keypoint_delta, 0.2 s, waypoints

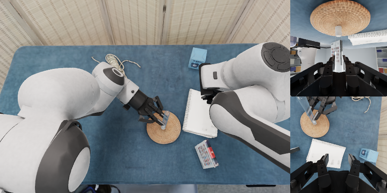R 212 635 304, -15 96 24, -3 -25 97, 52. L 61 760 225, 77 36 -53, 56 1 83, 19. Camera 867, -1 92 40, 100 1 0

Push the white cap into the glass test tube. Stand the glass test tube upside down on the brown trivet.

R500500501500500494499498503 L500502500537502554463501447
